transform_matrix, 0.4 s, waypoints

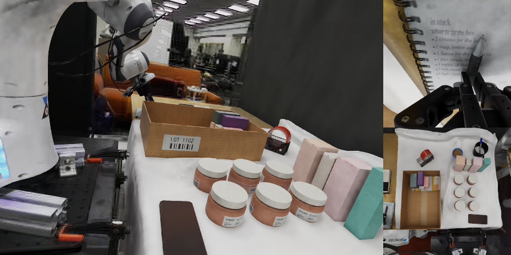R 366 693 22, 54 -7 -84, 12 99 -1, 12. Camera 183 -450 347, 31 90 -31, 95 -27 19
matrix: -0.832 0.123 0.541 0.366 0.099 0.992 -0.073 0.693 -0.546 -0.008 -0.838 0.022; gripper: 0.012

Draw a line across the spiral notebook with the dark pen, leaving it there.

matrix: -0.832 0.122 0.541 0.365 0.098 0.993 -0.072 0.692 -0.545 -0.007 -0.838 0.025; gripper: 0.032
